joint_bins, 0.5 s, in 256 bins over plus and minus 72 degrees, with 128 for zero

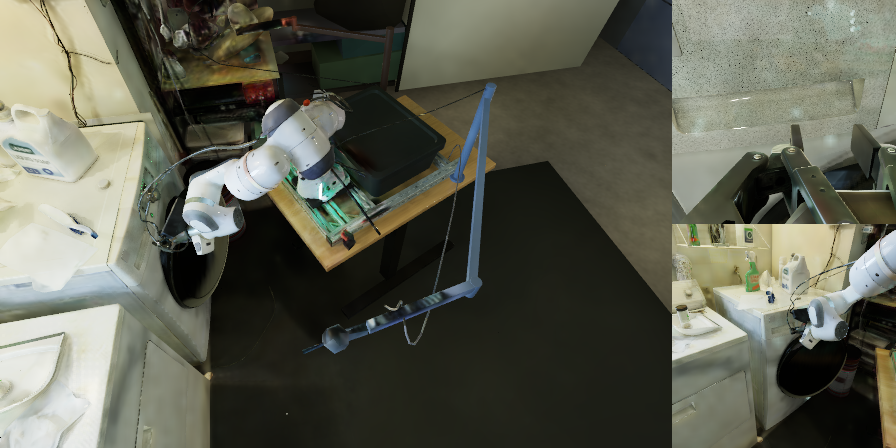R joints 72 53 -64 -128 -119 163 9, 601 -40 -96, 72 -56 -41, -62 -78 -3, 42. Camera 497 911 965, -33 -50 -80, -83 56 0

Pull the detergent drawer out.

130 130 129 135 166 131 93 175
